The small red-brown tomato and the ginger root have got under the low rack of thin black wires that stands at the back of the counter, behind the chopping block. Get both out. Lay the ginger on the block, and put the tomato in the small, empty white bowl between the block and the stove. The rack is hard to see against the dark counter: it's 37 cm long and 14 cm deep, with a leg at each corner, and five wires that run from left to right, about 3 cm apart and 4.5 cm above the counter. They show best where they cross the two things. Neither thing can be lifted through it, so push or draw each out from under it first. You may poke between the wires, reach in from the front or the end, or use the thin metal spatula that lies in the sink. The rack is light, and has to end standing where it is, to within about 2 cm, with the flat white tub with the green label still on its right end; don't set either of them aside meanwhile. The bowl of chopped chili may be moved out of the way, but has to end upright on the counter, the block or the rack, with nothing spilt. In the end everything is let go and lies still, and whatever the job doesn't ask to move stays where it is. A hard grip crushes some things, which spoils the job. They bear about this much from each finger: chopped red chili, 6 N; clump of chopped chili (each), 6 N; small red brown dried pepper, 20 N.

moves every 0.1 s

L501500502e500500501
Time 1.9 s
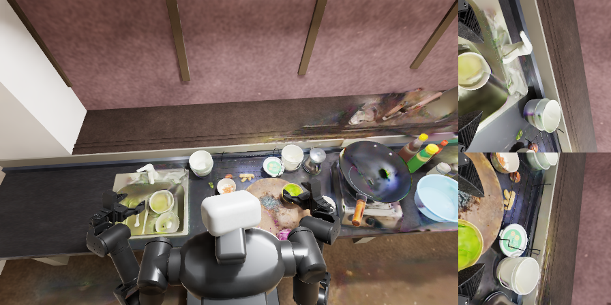C556 R570775394470555578593501536093e568770274 L383778379527557577594501466092e415769271

L505501508501500499500e500500503
L511502518502501498500e500501506
L518504526503502497500e499501509
L525504533504502497500e500502511
L531505537504502496500e500502513
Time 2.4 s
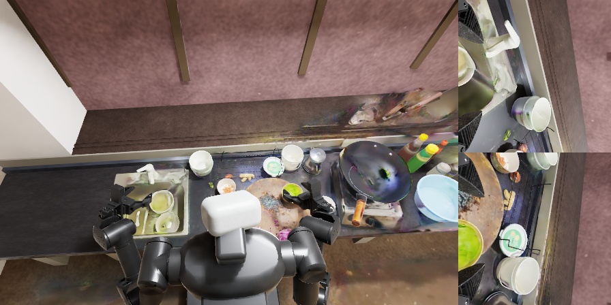C556 R570775394470555578593501536093e568770274 L389779390530553580594499465092e414770274

L538506541504503495500e500502515
L544508543504503495500e500502517
L550509543503503494500e500501518
L555510541502503494500e500501519
L558511538500502494500e500501520
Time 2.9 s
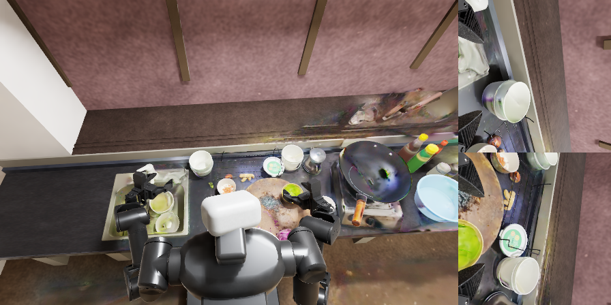C556 R570775394470555578593501536093e568770274 L411783412537544582592493462092e415770283

L562514534499502494500e500500520
L563517528498502495500e500500520
L564520522496502497500e501499519
L563522516494502498500e501499520
L560524509493502499500e500498519
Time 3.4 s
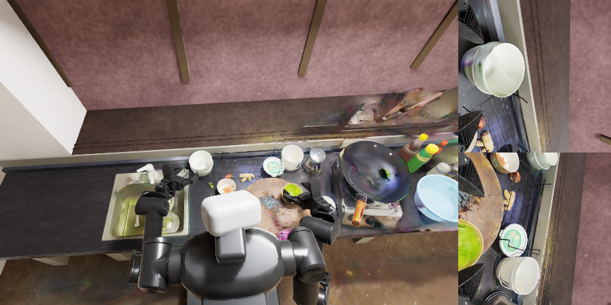C556 R570775394470555578593501536093e568770274 L445793426541546579591483462092e415770294

L555526503493501500500e500498516
L550527498493501501500e501498515
L545528494492502502500e501498514
L538526492493501503500e500497513
L531524490493501504500e500498511
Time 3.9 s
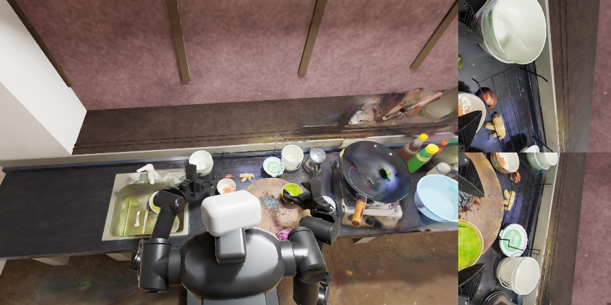C556 R570775394470555578593501536093e568770274 L468806424540557572592480465092e415769301

L525522488494501504500e500498509
L518517490495501503500e500498507
L513514492496501502500e500499505
L506508496e500499503
L503504498e499500501
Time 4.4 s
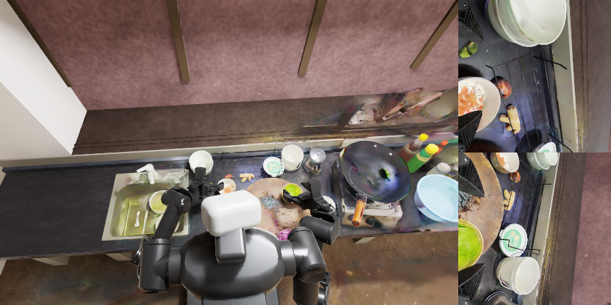C556 R570775394470555578593501536093e568770274 L475813420538563568592481465092e415769304

hold
hold
hold
hold
L501505502500500501482
L504510504500500501482
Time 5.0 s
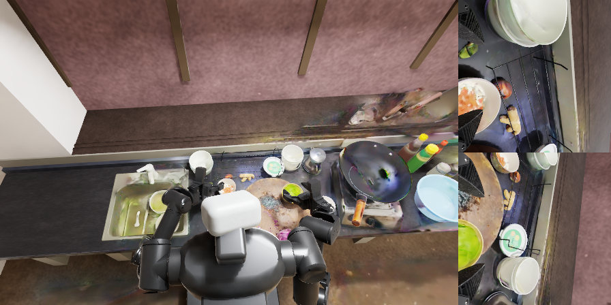C556 R570775394470555578593501536093e568770274 L475815421538563568592482465085e415768304

L504508503500500500485
L505508503500500499475
L505510505500500500480
L505508502500500500485
L505508501500500500481
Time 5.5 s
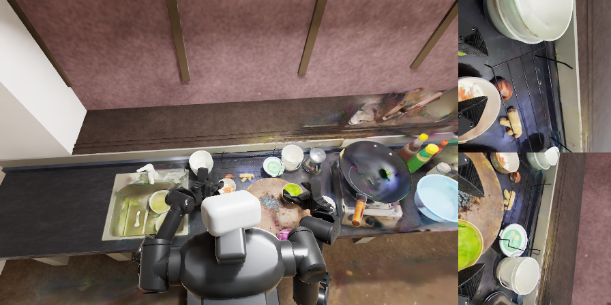C556 R570775394470555578593501536093e568770274 L477819423537563568592482466054e417769305

L504512502500500500486
L505514500499501500484
L503513499500500500491
L502508500500500500495
L503510497499500500492e497499501
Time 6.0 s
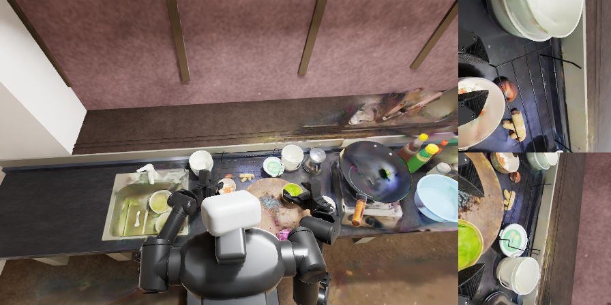C556 R570775394470555578593501536093e568770274 L478824423538563568592482466037e418769305

L503509498500500500493e497499502
L501510499500501500495
L501506499500501500468
L499502500500500501469
L500500500500500500480
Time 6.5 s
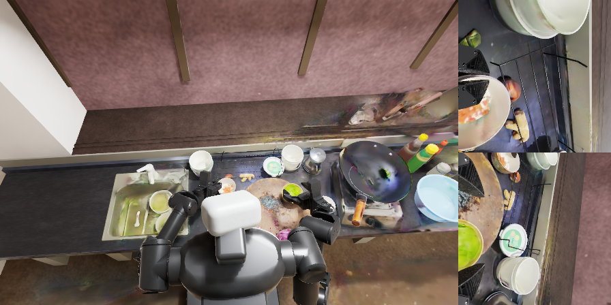C556 R570775394470555578593501536093e568770274 L479827423538563568592482465006e418769306

L500500500500500500495
L500500500500500500495
L500500500500500500495
L499494499
L497488499
L497485501
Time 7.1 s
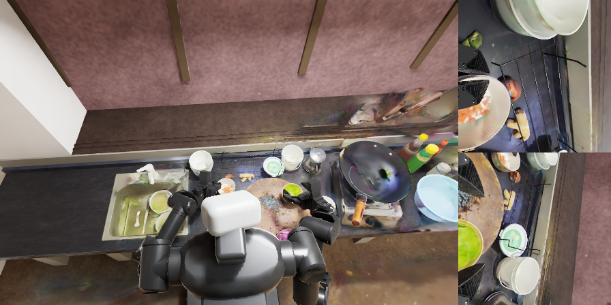C556 R570775394470555578593501536093e568770274 L478825422538564567592482465006e417769305

L496484502
L497484501
L497484502
L498489502
L499494502
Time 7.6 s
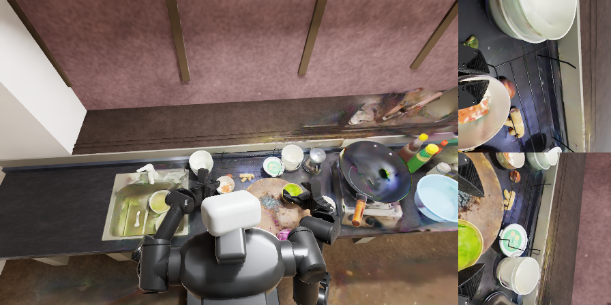C556 R570775394470555578593501536093e568770274 L477820422538563567592482465006e415768305

L500497501
L500497501
L500498501
hold
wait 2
L477504498e487497493
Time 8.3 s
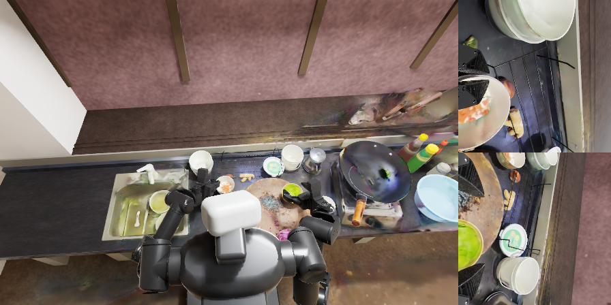C556 R570775394470555578593501536093e568770274 L476819422539563568592482465006e413767304

L428511491499499499495e460488478
L388512485e441476467
L401504487500498503495e450476472
L453500493501499503495e477487487
L492501496
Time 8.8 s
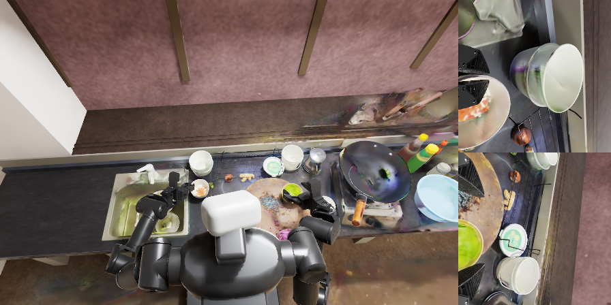C556 R570775394470555578593501536093e568770274 L441821417537563568592483466006e396760295

L503501498
hold
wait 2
L501506500
L500511500
L499515499
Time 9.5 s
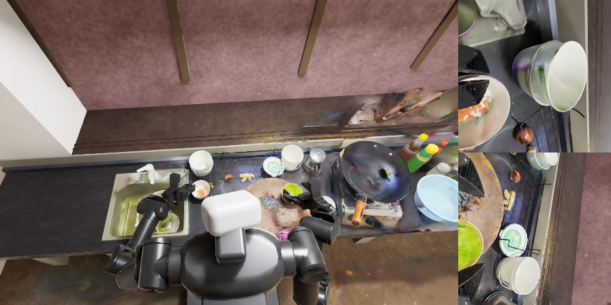C556 R570775394470555578593501536093e568770274 L442824417538563568592482465006e396760295

L500514499
L500509499499500500521
L500504500499500500521
L499501501500500500517
L499503499500500500507
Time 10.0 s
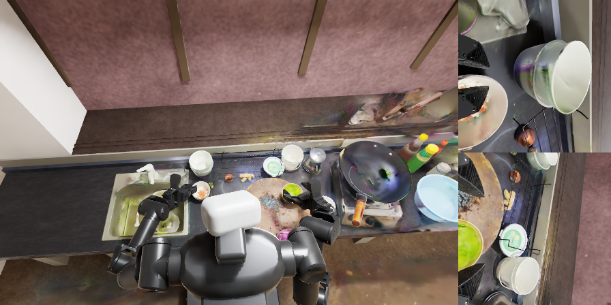C556 R570775394470555578593501536093e568770274 L442826417538563568592482465025e397761295

L499504498
L499504497
L500503498
hold
L499495500500500500518
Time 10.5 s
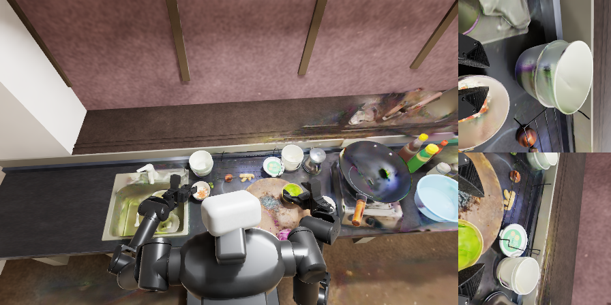C556 R570775394470555578593501536093e568770274 L442827417538563568592482465028e397761295

L498489501500500500518
L497484502500500500513
L497483502500500500505
L497486503
L500486503501500500491
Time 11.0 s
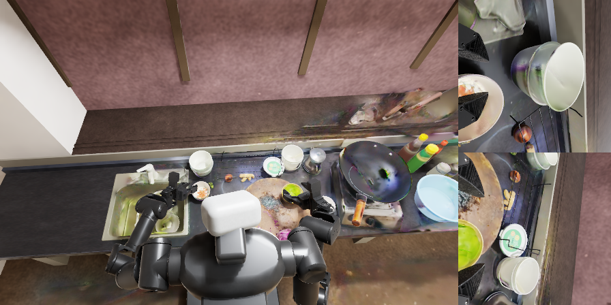C556 R570775394470555578593501536093e568770274 L441821417538563567592482465043e395760295

L503486502501500500490
L505483502501500500492
L504483502
L504483503
L504483503
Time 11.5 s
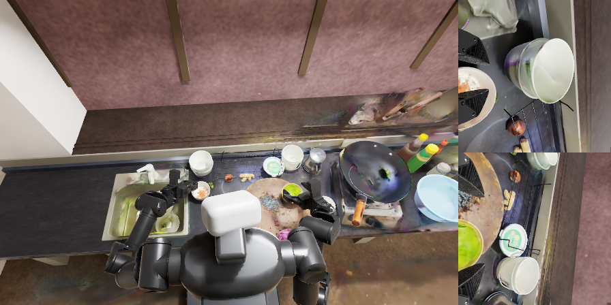C556 R570775394470555578593501536093e568770274 L443815417538563567592482465034e395759296

L504487502
L502492502
L501497501
L500498501
L500498501
hold
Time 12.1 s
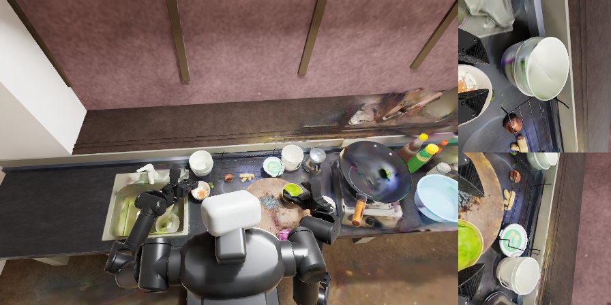C556 R570775394470555578593501536093e568770274 L444812418538563568592482465034e395759297

hold
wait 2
L504501502e501501501
L515505506502500500500e505503505
L532511511505501500500e510506509
L547516513506502500500e515508514
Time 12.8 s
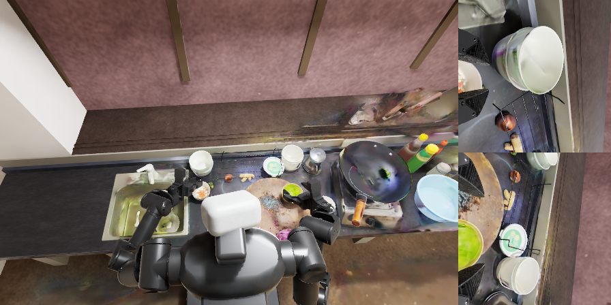C556 R570775394470555578593501536093e568770274 L450813421538560571592484465034e397760298

L560517512507503500500e519508518
L568515510509504500500e521508520
L574514505510505501500e523507521
L575511499511506501500e523506521
L573506493511507501500e522504520
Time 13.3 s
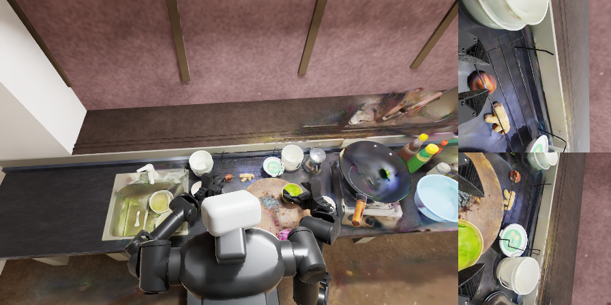C556 R570775394470555578593501536093e568770274 L486817427542544579590492456034e408764309

L565504488510506501500e519502518
L555501486510506501500e516501515
L541501487508506501500e512500511
L524502491504504501500e507500507
L509501496e503500503
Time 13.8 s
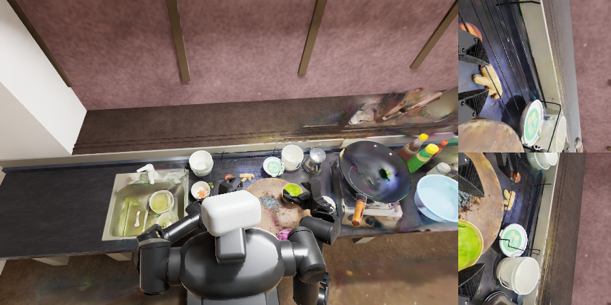C556 R570775394470555578593501536093e568770274 L507817422548534581586499449034e415764315

hold
hold
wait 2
L502506502
L504511504
L505514504
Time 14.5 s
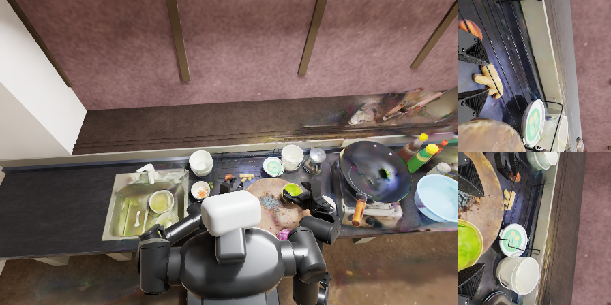C556 R570775394470555578593501536093e568770274 L508820423548534581586500449034e418765316

L504514505
L503511504
L504511504
L505512505
L505514505
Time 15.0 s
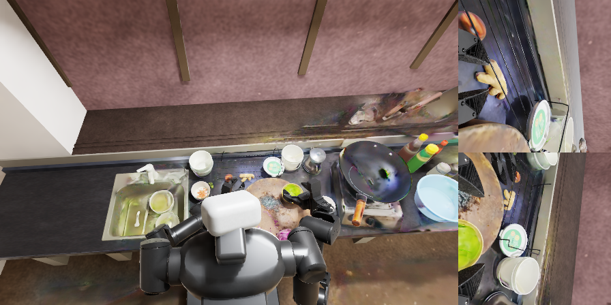C556 R570775394470555578593501536093e568770274 L510826425548534581586500449034e424766317

L504514505
L504512504
L504511504
L505512505
L505513506
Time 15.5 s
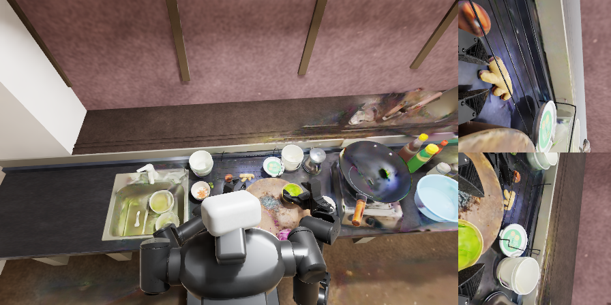C556 R570775394470555578593501536093e568770274 L512831427548534581586500449034e430767319

L505512507
L506508509
L507504512
L504500509
L501499504500500500466e502496507
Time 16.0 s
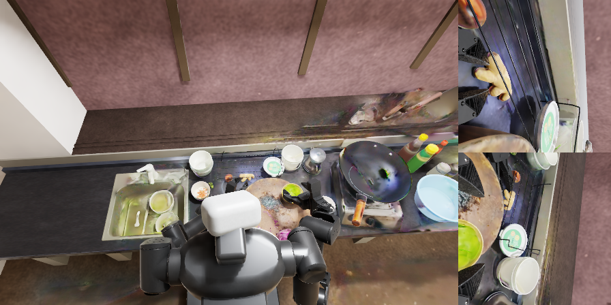C556 R570775394470555578593501536093e568770274 L515834432548534581586499449029e438766322

L499501501500500500466e499497505
L499501500501500500477
L498504499499500500490
L498506497
L498506497
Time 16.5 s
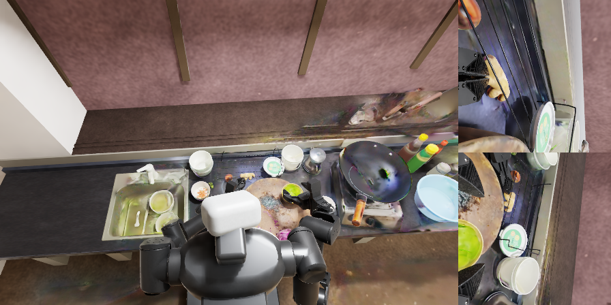C556 R570775394470555578593501536093e568770274 L516833432549533581586499449000e438765323

L498506498
L495505493
L492505488
L490504485
L491502486
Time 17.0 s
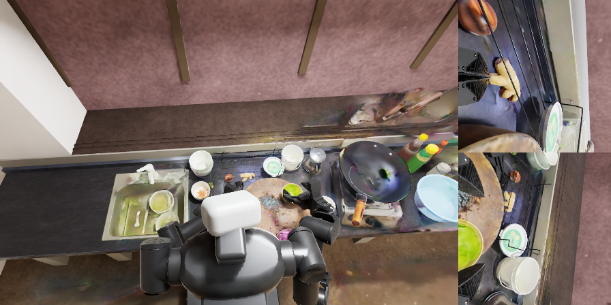C556 R570775394470555578593501536093e568770274 L512836428548535580586500449000e433766321

L494495489
L495491491
L494493490
L494493490
L495493490
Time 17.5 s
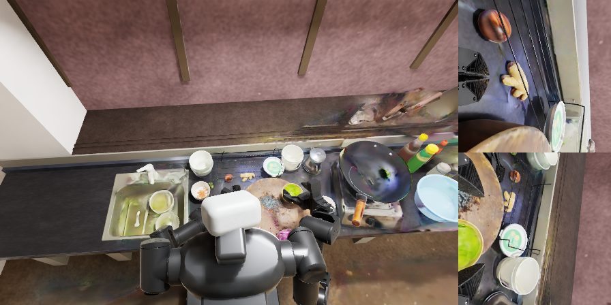C556 R570775394470555578593501536093e568770274 L508836422548535580586500449000e426767317

L495493490e486498498
L496488493e484496500
L498481496
L499478498
L499479497
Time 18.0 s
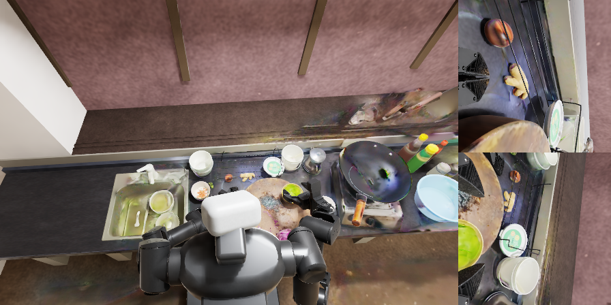C556 R570775394470555578593501536093e568770274 L505832417548535580586500449000e418766315

L499480497
L500479498
L501479500
L502478502
L502476503
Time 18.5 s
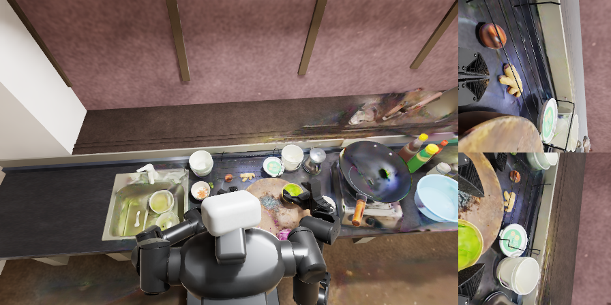C556 R570775394470555578593501536093e568770274 L504826415548536580586499449000e412764314

L501476503
L501476503
L501476503
L501476503
L501476503
